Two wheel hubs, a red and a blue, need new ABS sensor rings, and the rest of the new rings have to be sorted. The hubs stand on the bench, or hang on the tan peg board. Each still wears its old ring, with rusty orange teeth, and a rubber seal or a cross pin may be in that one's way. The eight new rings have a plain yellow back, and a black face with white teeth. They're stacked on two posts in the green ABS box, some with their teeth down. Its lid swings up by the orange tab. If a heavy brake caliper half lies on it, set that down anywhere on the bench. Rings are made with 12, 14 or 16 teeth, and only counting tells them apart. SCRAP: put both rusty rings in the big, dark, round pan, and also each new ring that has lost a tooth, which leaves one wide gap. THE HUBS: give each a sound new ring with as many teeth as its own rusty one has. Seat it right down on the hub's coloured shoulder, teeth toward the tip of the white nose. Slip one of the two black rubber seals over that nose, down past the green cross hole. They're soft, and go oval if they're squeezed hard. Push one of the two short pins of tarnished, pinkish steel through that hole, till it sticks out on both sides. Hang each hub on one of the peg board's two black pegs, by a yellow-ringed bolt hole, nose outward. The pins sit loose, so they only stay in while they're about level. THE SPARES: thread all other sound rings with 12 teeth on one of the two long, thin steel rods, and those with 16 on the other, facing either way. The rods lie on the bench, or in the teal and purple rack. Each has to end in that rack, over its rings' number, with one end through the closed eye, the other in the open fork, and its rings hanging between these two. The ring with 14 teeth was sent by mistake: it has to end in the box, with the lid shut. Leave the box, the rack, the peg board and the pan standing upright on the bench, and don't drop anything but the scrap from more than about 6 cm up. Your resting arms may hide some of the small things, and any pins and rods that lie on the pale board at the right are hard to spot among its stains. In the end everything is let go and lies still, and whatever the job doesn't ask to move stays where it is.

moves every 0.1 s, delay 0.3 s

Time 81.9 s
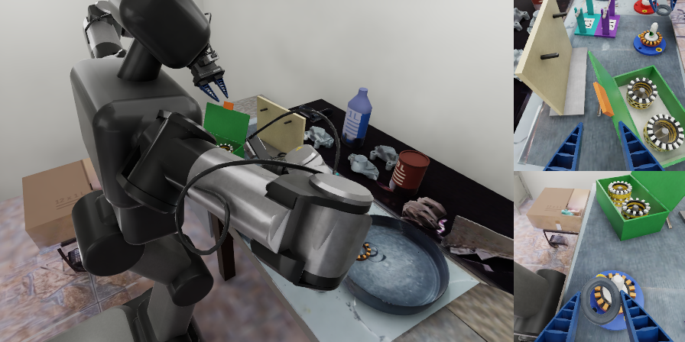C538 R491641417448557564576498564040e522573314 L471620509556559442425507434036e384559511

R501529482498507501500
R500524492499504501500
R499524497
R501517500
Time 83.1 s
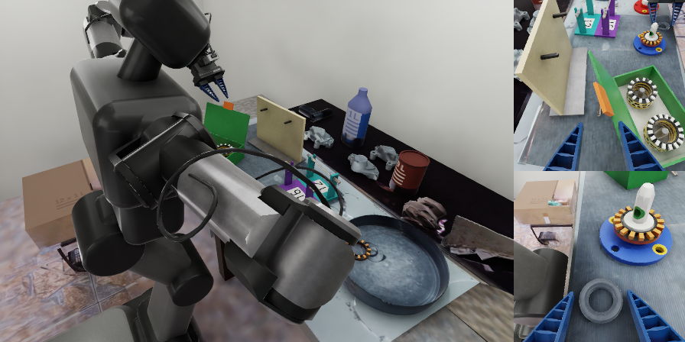C538 R492662403456557569584500554055e516575307 L471620509556559442425507434036e384559511

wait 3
R500484508500498500505
R500467516500496500505
R500467539501491499516
R501475559501487498514
R501489556502488498514
R501501542502491498508
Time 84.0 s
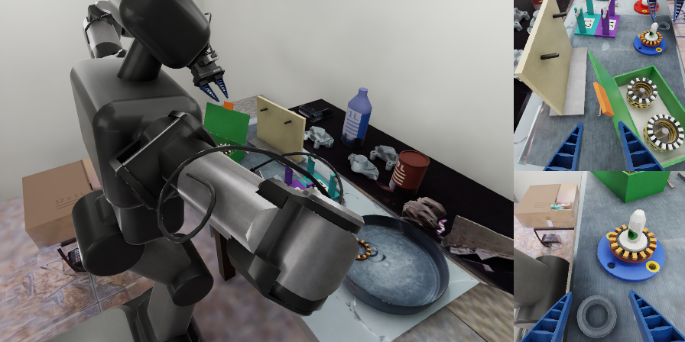C538 R492655408453557567583502556062e518574309 L471620509556559442425507434036e384559511

R500505520500496500500
R500501507
hold
hold
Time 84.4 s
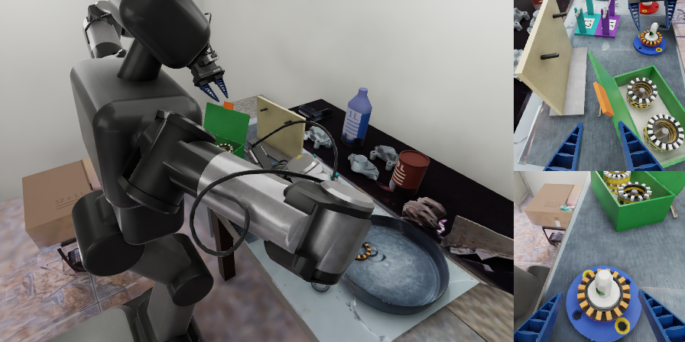C538 R492652427445557561574500567079e527583323 L471620509556559442425507434036e384559511

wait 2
R495513504
R491525509
R492519506
R496509502
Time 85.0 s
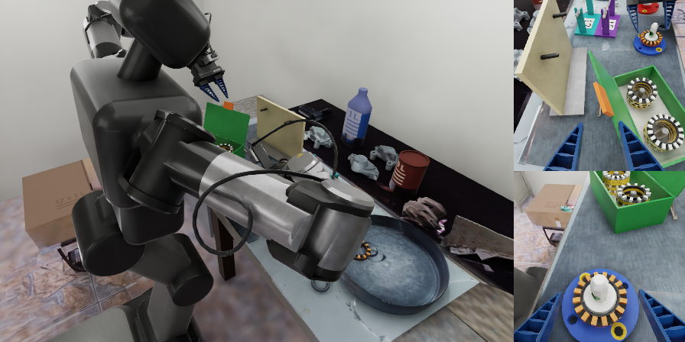C538 R492653428445557561574500567079e528584325 L471620509556559442425507434036e384559511

R500504501500500500473
R499502500500500500473
R500500500500500500485
R500500500500500500490
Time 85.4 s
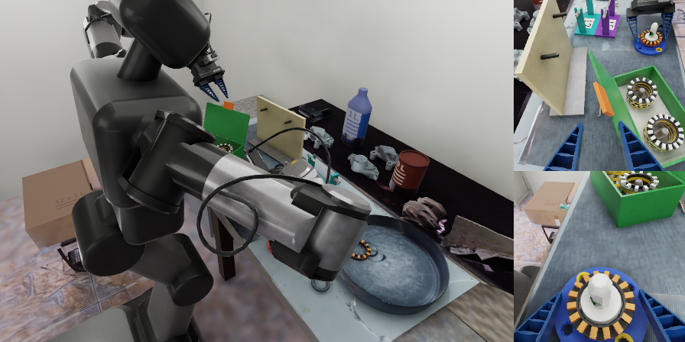C538 R490659430445557560574500567074e528588328 L471620509556559442425507434036e384559511

R500500500500500500490
R500500500500500500490
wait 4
R500493500 L493495494507505504507
R500486500 L486489488514509509507
R500463500 L482488483520514511515
R501444500 L478494480522517513512
